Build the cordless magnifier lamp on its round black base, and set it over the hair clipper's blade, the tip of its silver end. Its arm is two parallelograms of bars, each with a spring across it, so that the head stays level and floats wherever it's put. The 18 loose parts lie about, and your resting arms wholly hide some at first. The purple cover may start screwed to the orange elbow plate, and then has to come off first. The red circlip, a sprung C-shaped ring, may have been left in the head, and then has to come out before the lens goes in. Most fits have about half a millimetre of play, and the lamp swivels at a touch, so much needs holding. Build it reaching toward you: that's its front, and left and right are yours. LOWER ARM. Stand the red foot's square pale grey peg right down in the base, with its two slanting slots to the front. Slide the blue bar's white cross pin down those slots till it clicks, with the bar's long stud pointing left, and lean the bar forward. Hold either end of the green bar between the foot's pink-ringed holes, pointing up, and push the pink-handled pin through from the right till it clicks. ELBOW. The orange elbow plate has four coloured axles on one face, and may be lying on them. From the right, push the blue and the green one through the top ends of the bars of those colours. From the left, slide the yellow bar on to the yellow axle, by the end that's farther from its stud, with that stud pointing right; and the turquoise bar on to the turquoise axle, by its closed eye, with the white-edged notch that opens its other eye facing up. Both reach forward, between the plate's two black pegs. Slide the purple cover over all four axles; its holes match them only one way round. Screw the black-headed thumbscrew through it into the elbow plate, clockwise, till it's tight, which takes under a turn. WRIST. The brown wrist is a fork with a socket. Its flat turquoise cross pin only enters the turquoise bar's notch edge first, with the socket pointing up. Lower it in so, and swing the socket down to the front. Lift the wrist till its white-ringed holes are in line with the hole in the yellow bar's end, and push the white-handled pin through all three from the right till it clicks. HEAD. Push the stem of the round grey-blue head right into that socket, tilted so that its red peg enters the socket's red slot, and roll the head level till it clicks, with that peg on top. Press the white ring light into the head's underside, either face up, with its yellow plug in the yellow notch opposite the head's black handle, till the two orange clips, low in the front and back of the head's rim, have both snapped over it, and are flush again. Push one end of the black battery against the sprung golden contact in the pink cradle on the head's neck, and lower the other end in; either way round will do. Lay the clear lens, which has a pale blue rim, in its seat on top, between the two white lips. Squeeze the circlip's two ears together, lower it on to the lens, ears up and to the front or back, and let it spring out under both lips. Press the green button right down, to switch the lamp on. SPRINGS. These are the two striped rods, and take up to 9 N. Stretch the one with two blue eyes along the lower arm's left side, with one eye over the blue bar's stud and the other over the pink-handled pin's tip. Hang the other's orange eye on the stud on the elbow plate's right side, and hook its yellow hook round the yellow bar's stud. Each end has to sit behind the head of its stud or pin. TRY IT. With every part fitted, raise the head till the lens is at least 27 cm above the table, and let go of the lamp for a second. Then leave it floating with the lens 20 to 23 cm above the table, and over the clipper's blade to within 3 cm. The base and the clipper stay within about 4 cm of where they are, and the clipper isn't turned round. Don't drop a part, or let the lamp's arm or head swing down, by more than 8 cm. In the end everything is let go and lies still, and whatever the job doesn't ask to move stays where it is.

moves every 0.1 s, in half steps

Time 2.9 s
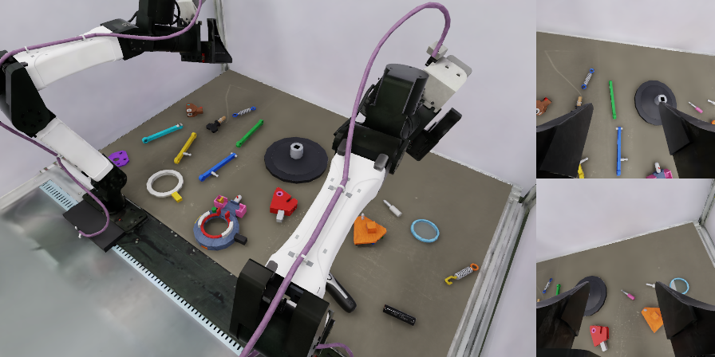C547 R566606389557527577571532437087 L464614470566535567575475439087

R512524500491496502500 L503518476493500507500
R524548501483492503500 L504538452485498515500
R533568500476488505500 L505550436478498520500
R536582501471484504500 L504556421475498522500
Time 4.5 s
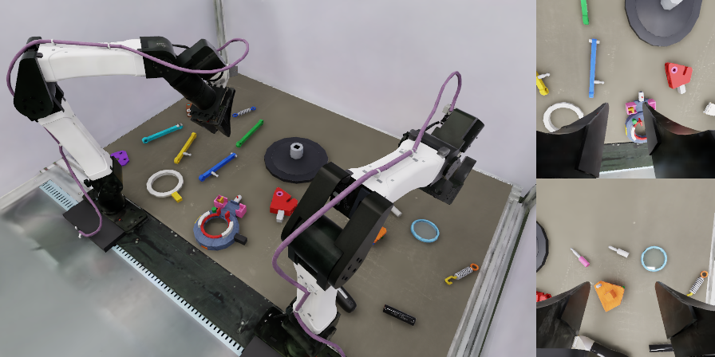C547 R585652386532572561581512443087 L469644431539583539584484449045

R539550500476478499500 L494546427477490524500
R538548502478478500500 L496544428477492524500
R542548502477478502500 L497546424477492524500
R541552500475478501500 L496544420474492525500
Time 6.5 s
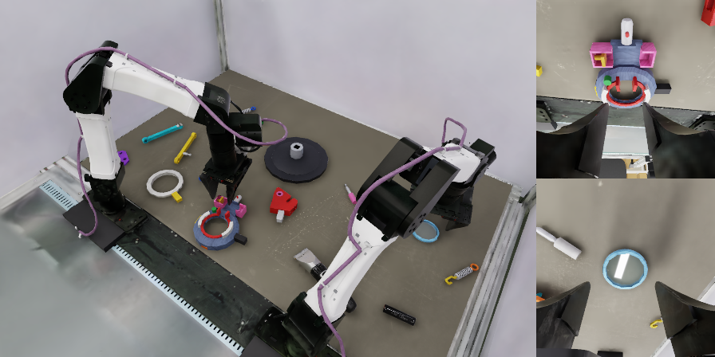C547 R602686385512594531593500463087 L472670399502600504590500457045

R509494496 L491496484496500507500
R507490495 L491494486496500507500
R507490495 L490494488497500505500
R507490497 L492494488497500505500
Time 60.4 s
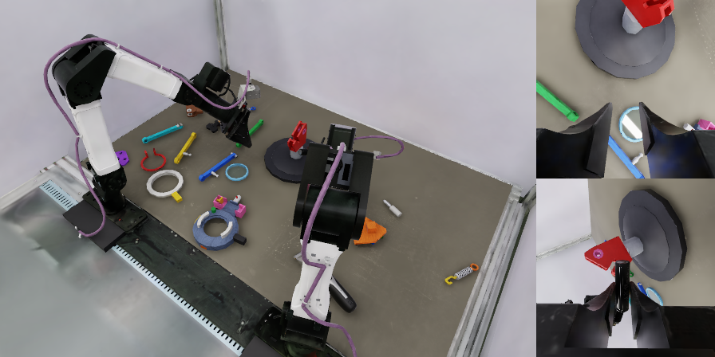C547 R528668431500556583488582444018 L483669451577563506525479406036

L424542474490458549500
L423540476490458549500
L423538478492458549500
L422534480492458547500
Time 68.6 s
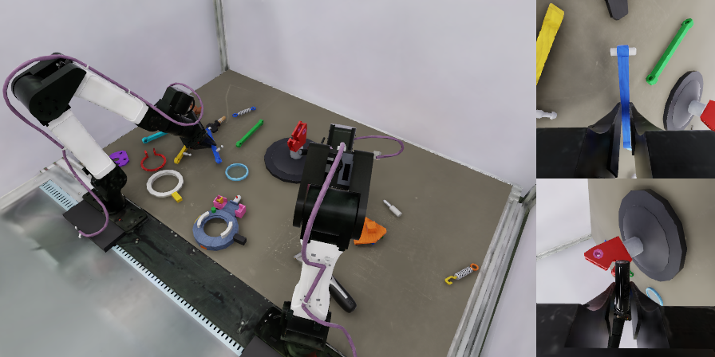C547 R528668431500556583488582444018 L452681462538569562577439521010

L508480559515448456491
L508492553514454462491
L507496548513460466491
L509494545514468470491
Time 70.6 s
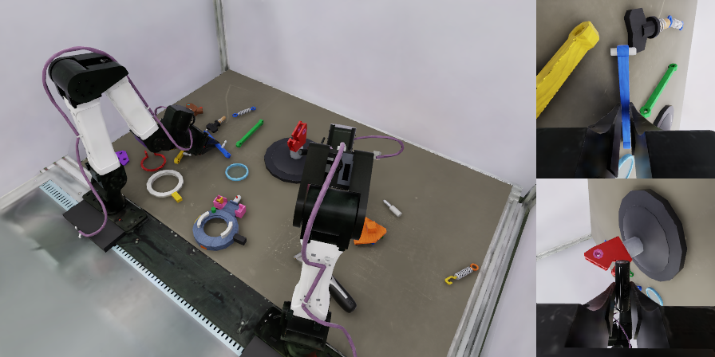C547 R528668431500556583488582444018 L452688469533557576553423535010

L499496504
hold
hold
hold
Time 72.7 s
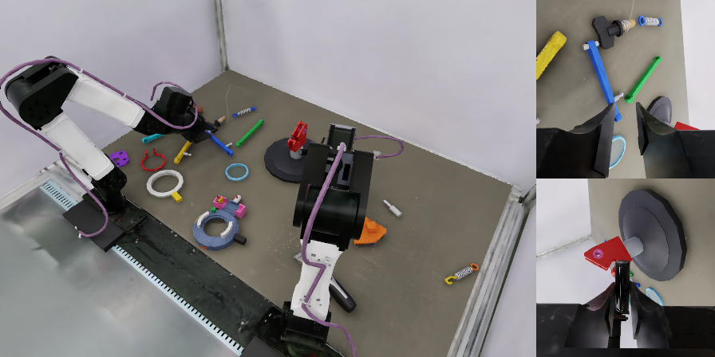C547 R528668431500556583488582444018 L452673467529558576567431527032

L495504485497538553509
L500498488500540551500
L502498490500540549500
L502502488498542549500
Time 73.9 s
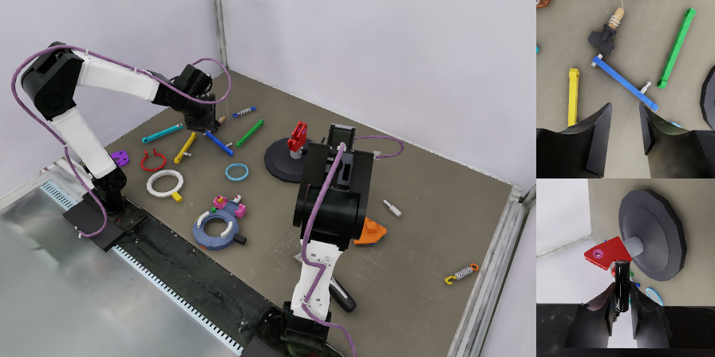C547 R528668431500556583488582444018 L454670467521573565598489482036

R493490474499492494490 L504500491496544540500
R485482454500486488490 L502500490495540534500
R480476439499482485490 L502500488496534530500
R477470442501482486490 L504500489496528522500
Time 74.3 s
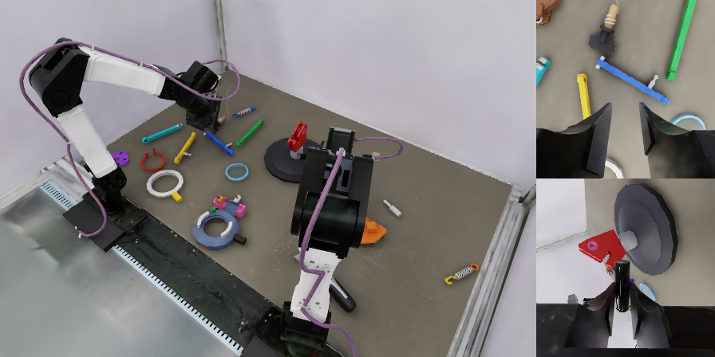C547 R526667426499556583494583444018 L454670467518576562594505467036

R475472454500482488490 L506500489496524518500
R476488458498482487490 L506500493495522515500
R473500460494482491490 L505498495495520513500
R475502462494484491490 L509496496496518511500
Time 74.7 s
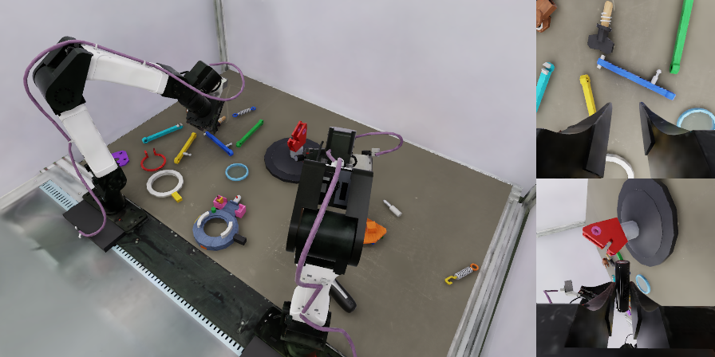C547 R524664422497555583503583445018 L454670467517578560591512459036

R476496467495486493490 L509496496496516507500
R478496469497486493490 L509498494496514507500
R477496471497486493490 L509498494497514505500
R475496471497486493490 L509496494497514505500
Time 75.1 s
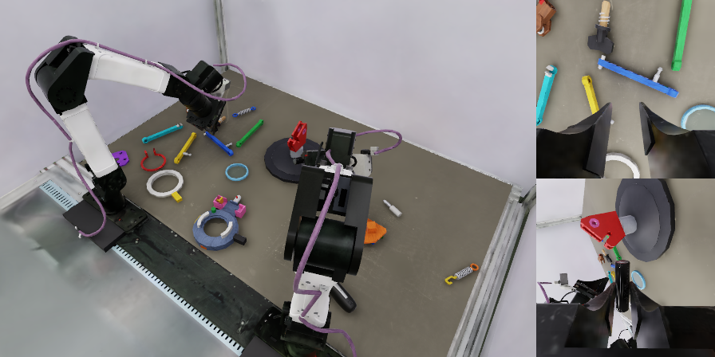C547 R523663419495556583508583445018 L454671467516579559588516455036

R477498473497488495490 L509496496497512505500
R478498477496490497490 L511496496495510503500
R481500482496492499490 L511496496496508501500
R482502486496492499490 L509496494496506499500
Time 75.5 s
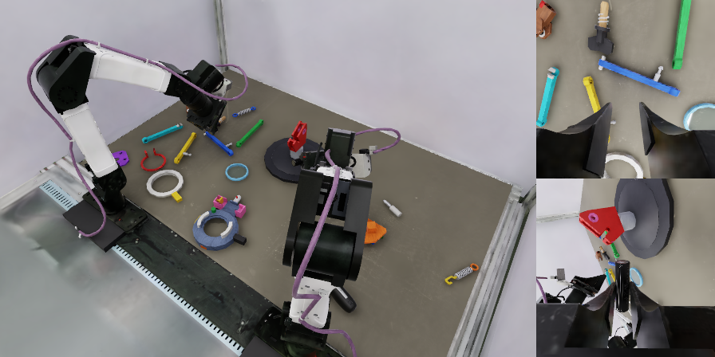C547 R522663418495556583511583445018 L454670467516579559587517453036

R484500487498494500490 L509496494496506499500
R484500487498494500490 L511496494496504497500
R488498489 L511498496
R491498492 L507500495
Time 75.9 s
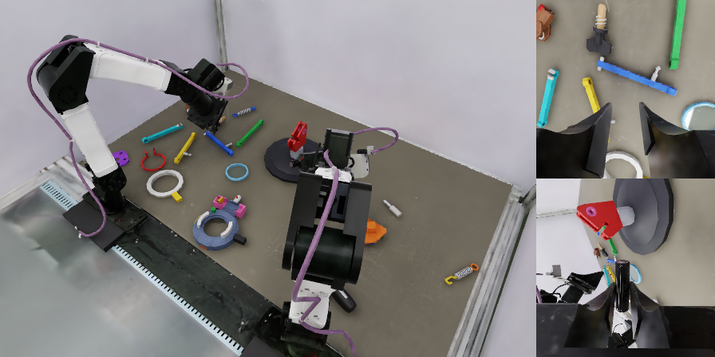C547 R521663416493556582512582445018 L455669466517580558586517452036

R496500497 L503504496
hold
hold
hold
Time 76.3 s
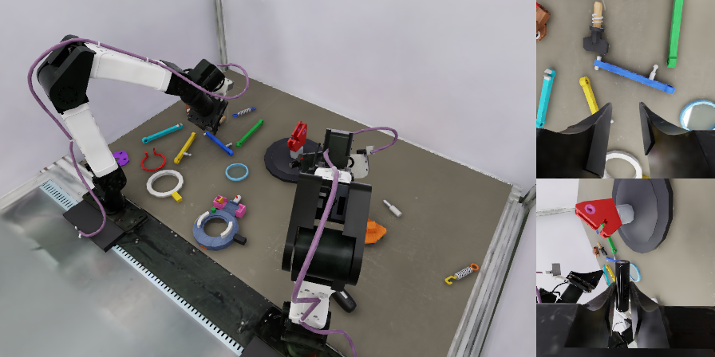C547 R520663416492557582512582444018 L455670466518580557586516451036

hold
R484496480500488492490 L500500502500512510500
R465490460500476482490 L500500502500522522500
R448488445499466473490 L500500502500534531500
R441486439500460469490 L500500500499540536500
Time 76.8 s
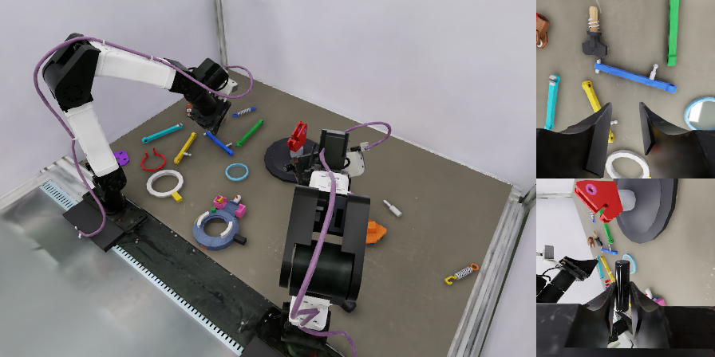C547 R515660411488557582525581447018 L457670467517582555579522443036

R442496443499460467490 L494500499498542538500
R444510446495460466490 L492502498498544540500
R443520450493460466490 L490502498498544540500
R444520454493460466490 L488504498496546540500
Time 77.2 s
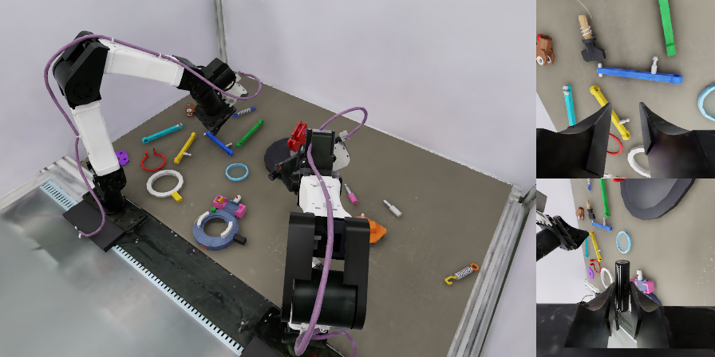C547 R504659403478559578550575457018 L458671466513586550558534426036

R447520459493462464490 L488504498496546540500
R450520465493464464490 L488502500496546538500
R451518472495464462490 L490504498496546538500
R453512480497464463490 L490504498494546538500
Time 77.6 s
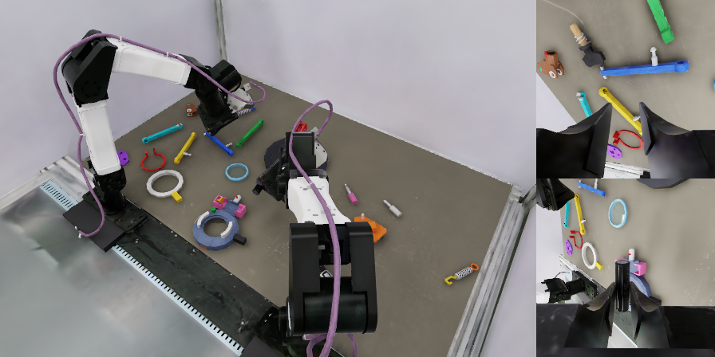C547 R495662396471565571567566466018 L458671466510588546538540417036

R453506492501466464490 L492504498494546538500
R453500503503466464490 L490504498494548538500
R451504512505466464490 L490504498492548537500
R450512516504466462490 L488504498492548537500
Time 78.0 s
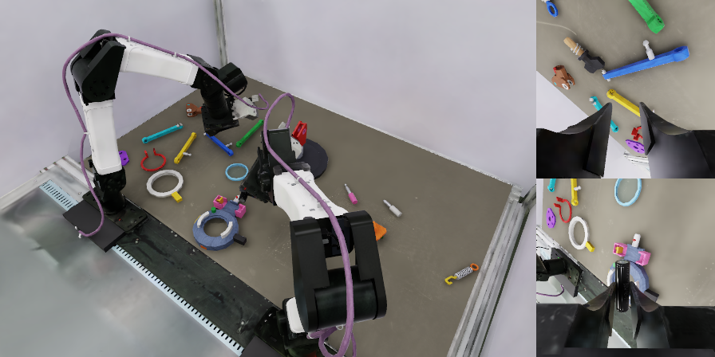C547 R485664394467569565582555483018 L458672466506590542513541410036

R449516520504466462490 L490506500492548537500
R448516524504466462490 L490508498490548537500
R449516532505466464490 L491508496489550536500
R448518536505466464490 L491508496489550534500
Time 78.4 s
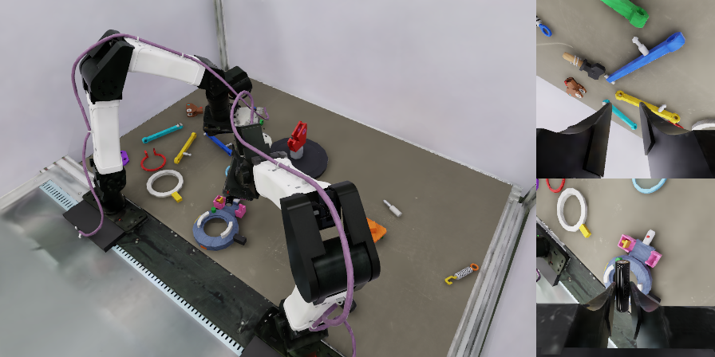C547 R474668395465575557592540504018 L459674466500593537483537409036

R447522542505466464490 L491508494487550534500
R444526544506466462490 L491508494487550534500
R443528550506464462490 L491510494485550534500
R443532552504464462490 L491512494485550534500
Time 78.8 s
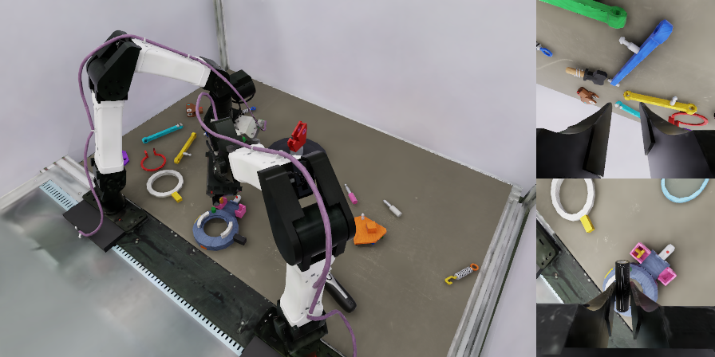C547 R465673399466579551594527521018 L459675466496594534462530413036

R441534557503464464490 L487512493483550533500
R443538560503466464490 L487512493483550533500
R462530545504476472490 L487508491486538528500
R468532549503478474490 L487508491487536526500
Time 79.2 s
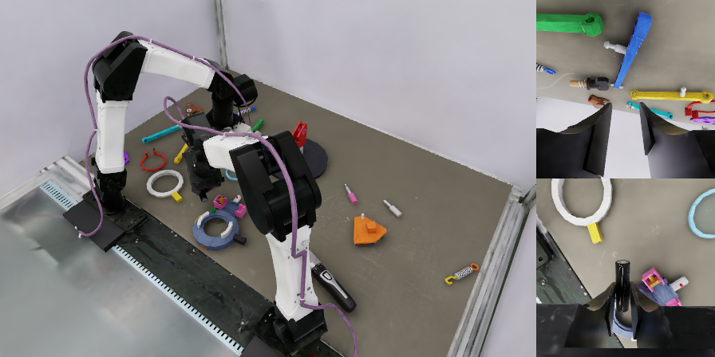C547 R455679406469584545591513540018 L458677466491595529440518422036

R472534549503480474490 L489510492487534524500
R466534558503480474490 L489510492487532522500
R475530544502484480490 L489508492488524518500
R488534528501490484490 L487508491491520516500
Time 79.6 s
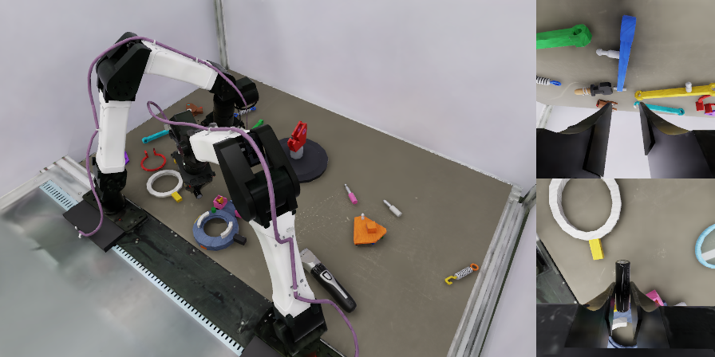C547 R449683412471586543587506548018 L458678466489595528431512429036

R498532522500494488490 L489506492491518514500
R496530528502496490490 L489508492491518514500
R494530531502498492490 L487508491491516514500
R494528529504500493490 L488508489491514514500
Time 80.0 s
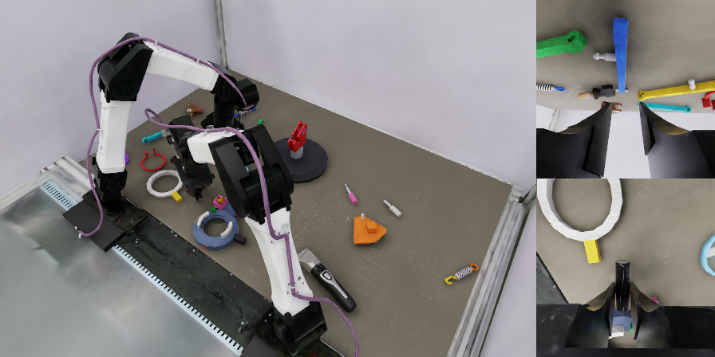C547 R449688413473587540586503551018 L458679467487596527425508434036

R494520529505500495490 L488506489491512513500
R494516529505500495490 L489504492492510511500
R490514531507500497490 L487504491492510511500
R489514533507500497490 L487506491492510511500
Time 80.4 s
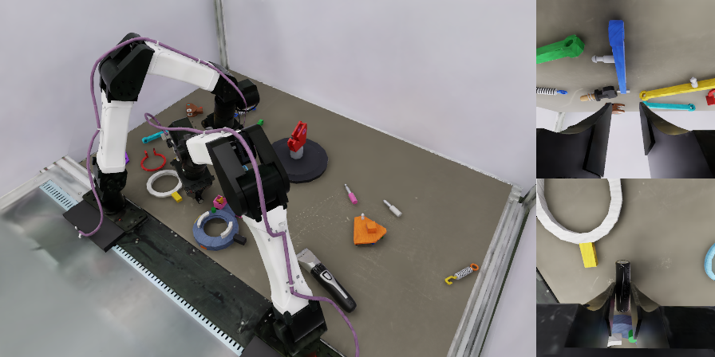C547 R449691414473588539585502553018 L458679467486596526422506437036

R490514531507502497490 L486506489492508511500
R492508529507502497490 L486506489494506511500
R492502527506504499490 L486504489494504509500
R493498525506504499490 L486504489494502509500
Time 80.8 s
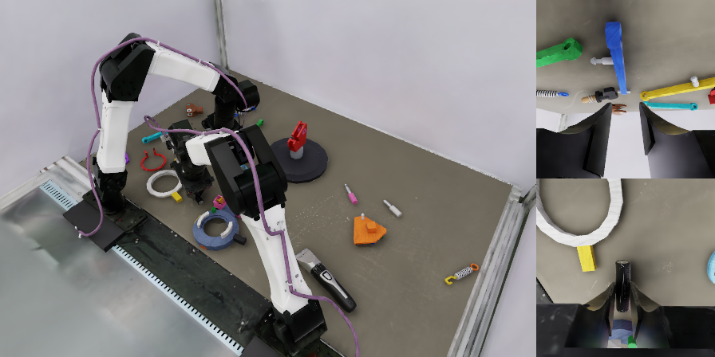C547 R448692414474588539584502554018 L458679467486596526421504439036

R493498525506504499490 L486504489494502507500
R495498524506504499490 L487504491494502507500
R496500520506504499490 L491502492497502505500
R500502510 L495502495
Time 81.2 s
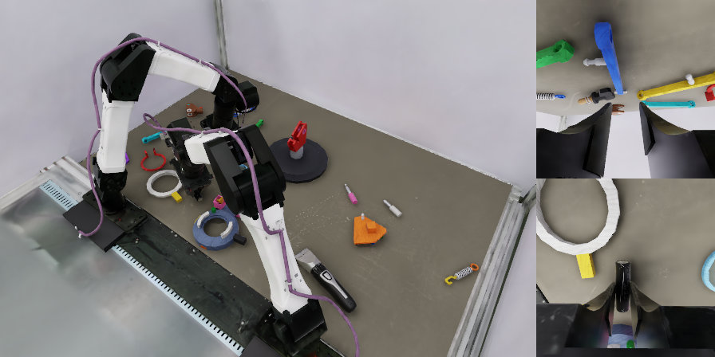C547 R448692417475587541585500553018 L457680466483596524420501440036

R501502506 L496502497
hold
hold
hold
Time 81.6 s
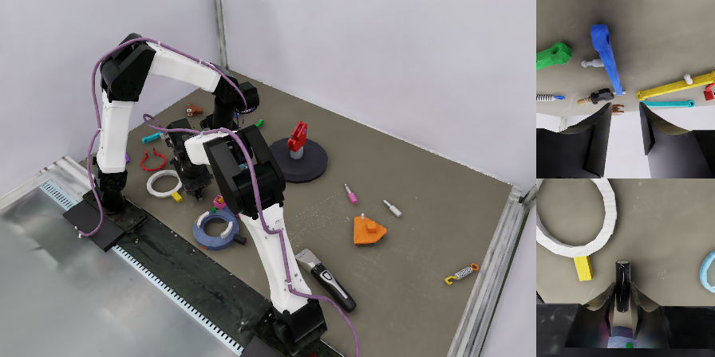C547 R448692418475587542585499552018 L457680465483596524420500440036

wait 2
R498504500
R500510500
R500514500
R500518498
R503516496
